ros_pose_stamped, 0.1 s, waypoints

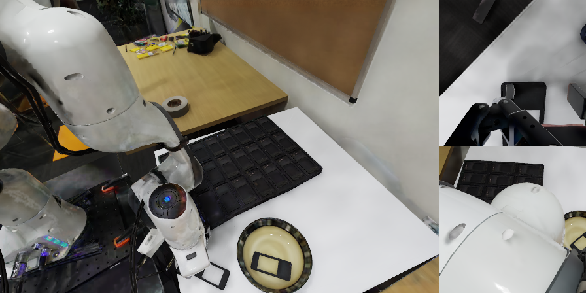R 301 -255 14, 0 0 -100, 83 55 0, 63. Camera 304 -496 696, 31 63 -71, 85 -52 -10
pose: {position: {x: 0.3014, y: -0.2550, z: 0.0143}, orientation: {x: -0.473, y: -0.881, z: 0.001, w: 0.002}}
gripper: {position: 0.0634}

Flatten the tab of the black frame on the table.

pose: {position: {x: 0.3023, y: -0.2610, z: 0.0207}, orientation: {x: -0.473, y: -0.881, z: 0.001, w: 0.001}}
gripper: {position: 0.0635}
